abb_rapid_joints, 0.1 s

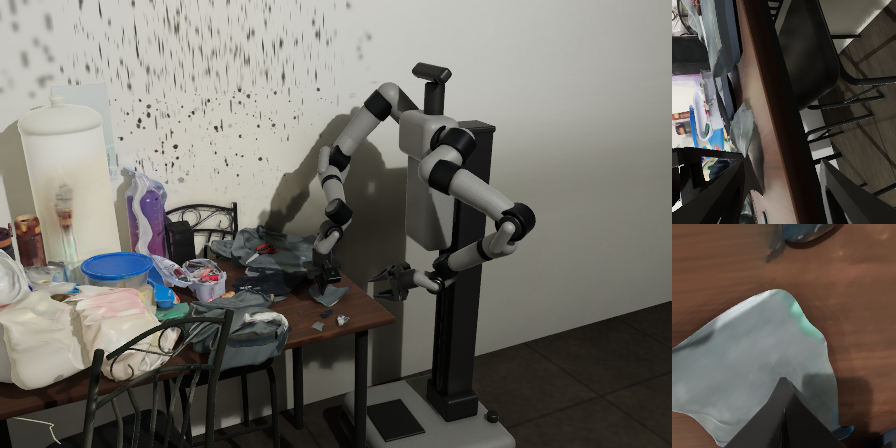R joints -42 6 -79 -87 -6 72 -46, 364 64 24, 1 0 -100, 100 1 1, 0. L joints 36 70 -44 -129 -82 24 19, 196 68 11, 77 -53 -35, -29 21 -94, 47. Camera 911 1702 867, -32 -88 -34, -94 34 0
T_ROB_R: MoveAbsJ [-42.0,5.7,-79.0,-87.3,-6.0,72.3,-45.9], vmax, fine, tool0;
T_ROB_R: g_MoveTo 0.0;
T_ROB_L: MoveAbsJ [35.9,70.3,-44.4,-129.4,-81.7,23.7,18.7], vmax, fine, tool0;
T_ROB_L: g_MoveTo 47.2;

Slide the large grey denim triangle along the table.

T_ROB_R: MoveAbsJ [-41.9,5.7,-79.0,-87.0,-6.1,72.0,-46.0], vmax, fine, tool0;
T_ROB_L: g_MoveTo 48.4;
